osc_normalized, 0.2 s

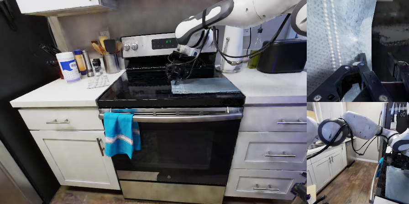R 835 -86 29, 29 22 -93, 75 56 37, 36. Camera 309 572 325, 65 -61 -45, -71 -70 -8

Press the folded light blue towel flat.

[-0.024, -0.014, 0.100, 0.001, 0.000, 0.007, -0.01]
